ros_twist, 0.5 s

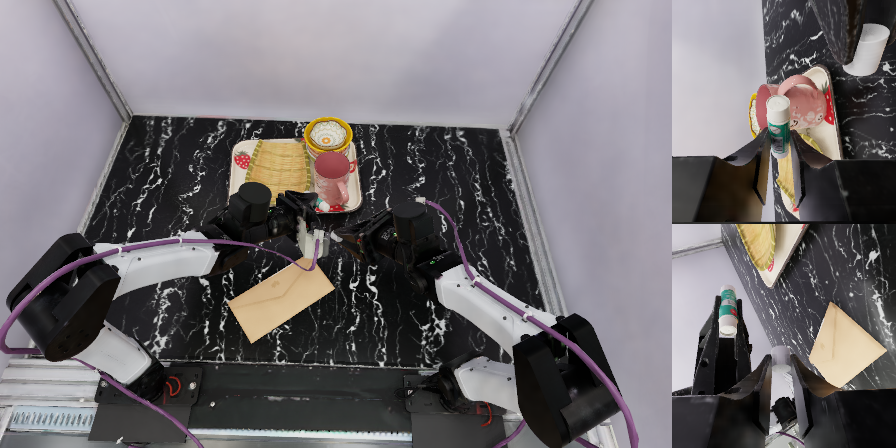R 285 -73 143, 62 60 -50, -37 -34 -86, 18. L 354 -6 160, 53 -78 -34, -48 6 -88, 19. Camera -128 -50 870, 52 -1 -86, 3 -100 2

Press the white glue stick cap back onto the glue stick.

right_twist: {linear: {x: 0.000, y: -0.001, z: 0.008}, angular: {x: 0.18, y: 0.03, z: -0.08}}
right_gripper: {position: 0.000}
left_twist: {linear: {x: -0.009, y: -0.009, z: 0.000}, angular: {x: 0.00, y: 0.00, z: 0.00}}
left_gripper: {position: 0.000}
